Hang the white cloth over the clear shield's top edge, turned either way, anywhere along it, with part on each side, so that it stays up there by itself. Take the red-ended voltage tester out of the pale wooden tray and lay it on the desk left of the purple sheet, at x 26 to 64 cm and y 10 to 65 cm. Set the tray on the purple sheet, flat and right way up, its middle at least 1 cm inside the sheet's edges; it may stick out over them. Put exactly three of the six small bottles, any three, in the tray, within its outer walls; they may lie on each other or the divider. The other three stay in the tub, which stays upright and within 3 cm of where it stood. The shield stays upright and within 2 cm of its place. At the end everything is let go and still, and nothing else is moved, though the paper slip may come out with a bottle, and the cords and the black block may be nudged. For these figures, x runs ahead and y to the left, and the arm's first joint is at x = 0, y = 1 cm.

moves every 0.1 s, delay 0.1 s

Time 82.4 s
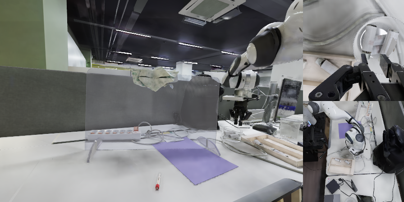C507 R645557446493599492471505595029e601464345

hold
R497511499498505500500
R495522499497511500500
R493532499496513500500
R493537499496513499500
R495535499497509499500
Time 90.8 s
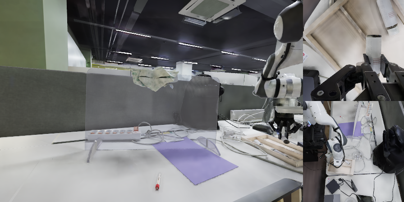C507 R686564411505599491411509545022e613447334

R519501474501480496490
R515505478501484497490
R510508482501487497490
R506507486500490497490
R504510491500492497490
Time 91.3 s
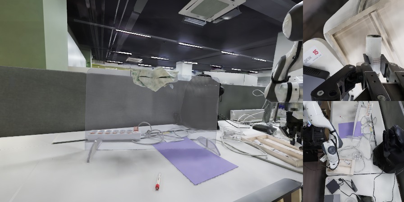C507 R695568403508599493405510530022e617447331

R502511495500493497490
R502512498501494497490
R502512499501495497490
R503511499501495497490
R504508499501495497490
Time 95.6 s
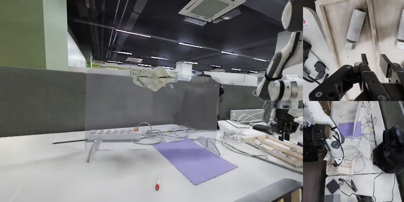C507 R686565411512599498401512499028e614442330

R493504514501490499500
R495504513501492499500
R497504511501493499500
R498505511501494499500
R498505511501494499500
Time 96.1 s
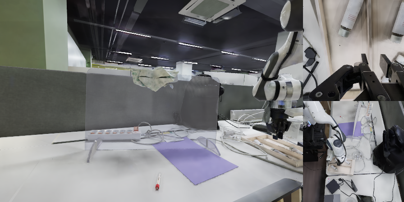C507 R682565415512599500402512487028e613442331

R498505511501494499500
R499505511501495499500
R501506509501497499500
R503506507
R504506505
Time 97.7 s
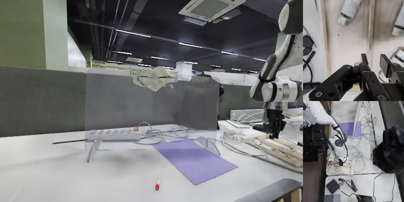C507 R681566419513599503403514481028e613444332

R500500498
R499500498
hold
R498500499
R498500499
hold
R500509498
R502519496
R503527497
R505532499
R507528503
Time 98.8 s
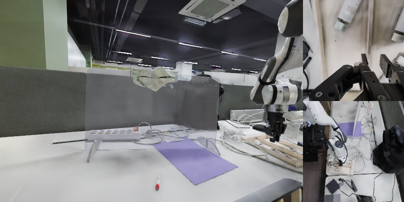C507 R680571417513599501403512481028e614446333

R508523506
R508516507
R507512507
R506506507
R506503506
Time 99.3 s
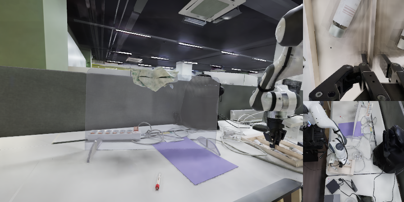C507 R681579417513599500403512480028e615452334

R505501505503500500472
R505500505503500500472
R505501505502500500475
R503501504502501500486
R501502503502500501495
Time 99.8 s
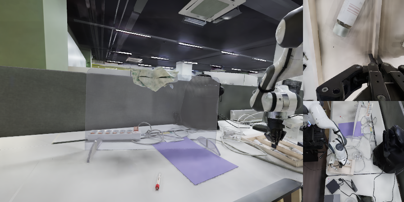C507 R683579418513599501403513480005e616452335

R499502503501500501495
R499502502501500501495
R499502502
R499502502
R498502502
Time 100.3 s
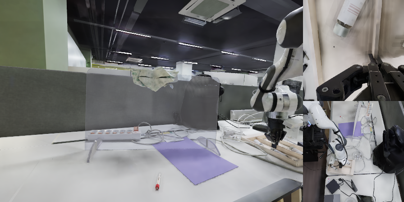C507 R683579418513599501403513481005e616453334

R498502501
R499497500
R500492499
R502485497
R505478495
R507470492
R507462488500501502495
R505453482499501507495
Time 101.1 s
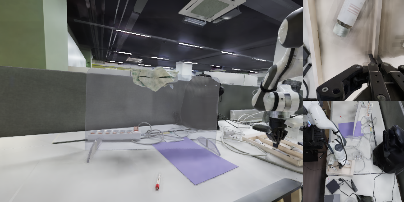C507 R685578418514599503403514480005e617452333

R501446475497501511495
R498446472496500513495
R496448473496500512495
R493460480496500509495
R489472486497500506495
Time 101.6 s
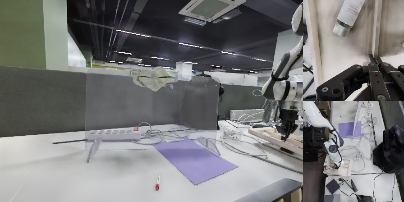C507 R690565413504600502402504481005e621446328

R487482491497500504495
R487486492497500503495
R488487491497500503495
R490486490497500503495
R492486492497500502495
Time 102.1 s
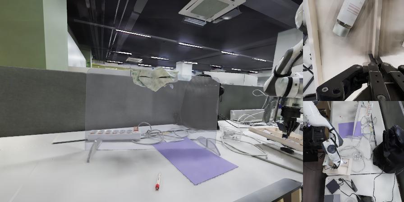C507 R689562412501600501402501481005e621444327

R494488494
R496492495
R497498496
R499502497
R500503498
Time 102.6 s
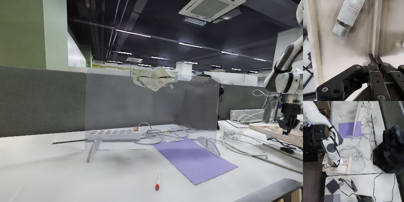C507 R687559410499600499402499480005e620441326

R502502499
R503501500
R503500501
R502500502
R502500502
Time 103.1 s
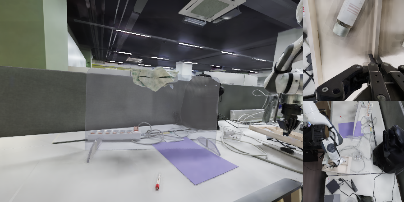C507 R686559409499600498402499480005e620441326

R502500503
R502500503
R502500502
R502500502
R502500502
R501500502
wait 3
R488501494
R475501486
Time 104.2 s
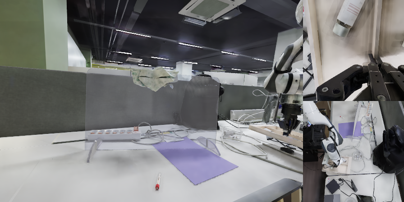C507 R687559410500600499402499480005e619440326

R463500478500501500496
R454498471
R450495467500503500495
R459494471
R459493469
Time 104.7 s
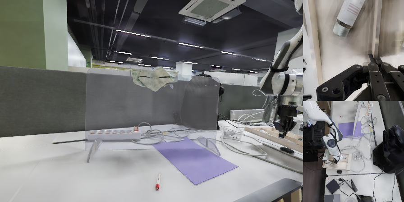C507 R676560405500600500402500480005e615434324

R459494468
R455495466
R462495472500503500496
R460494472
R459493472
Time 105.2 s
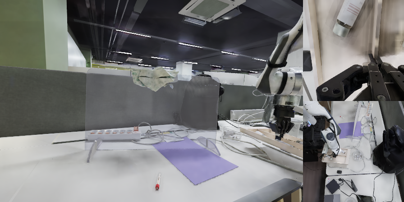C507 R663560397500600500402500482005e608424319

R455494470
R462494474
R460493474500502500496
R459493474
R455493473
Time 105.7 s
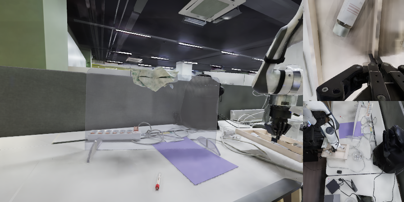C507 R650560389500600499401499483005e603418314

R462494478
R460494479500502500495
R458494480
R453494479
R461494483501502499496
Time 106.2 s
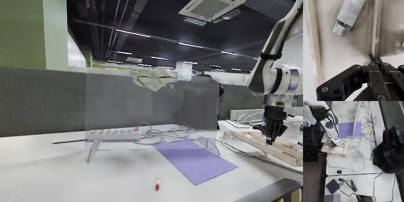C507 R636560382499600499401499484005e597413310

R459494484
R457494485
R452495484
R460495487
R459495488
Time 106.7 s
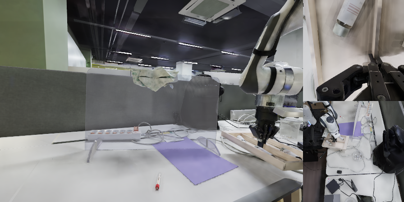C507 R621561377499600499401499486005e591410307

R458495489
R453496489
R461495491
R460495491
R459496492
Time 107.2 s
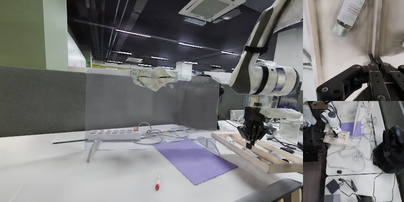C507 R606562374499600499401499486005e586408304

R455497492
R463496493
R461496493
R460496493
R455497492
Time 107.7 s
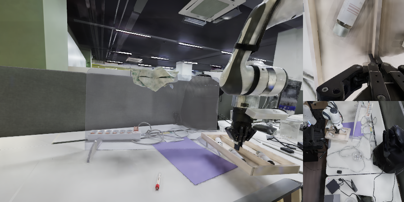C507 R592563372499600499401499487005e582407304

R463497493
R461497493
R460497493
R455497493
R463496494
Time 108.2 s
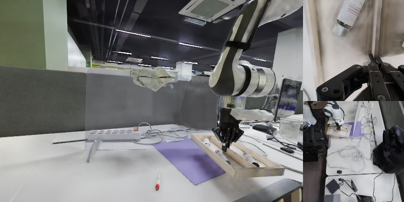C507 R577564370499600499401499487005e577407303

R462499494
R460501493
R458503493
R460513494
R466521495
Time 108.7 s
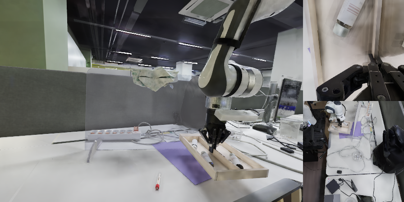C507 R562565368500600499401499487005e573407304

R478521497
R488526499
R494526502
R496525505
R496523506
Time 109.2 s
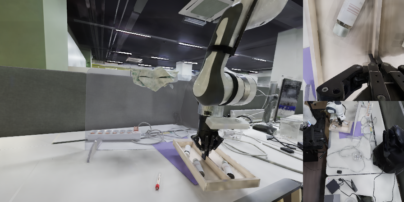C507 R556571366500600500401500487005e570410309

R495520506
R494517505
R494515505
R494513505
R495512505
